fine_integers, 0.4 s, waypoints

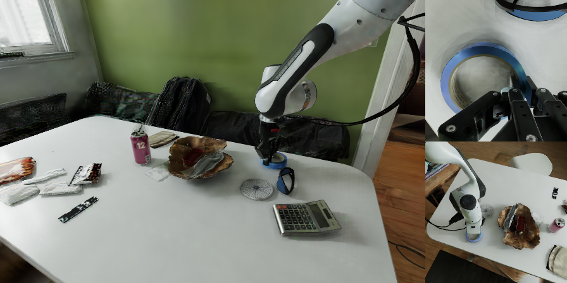R 655 -45 23, 0 0 -100, 1 100 0, 13. Camera 247 561 453, 69 -58 -44, -65 -76 -2
65520,-4520,2258,-211,-31370,-9,1250

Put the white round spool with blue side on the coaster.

65344,-3508,8483,-355,-31371,-4,13
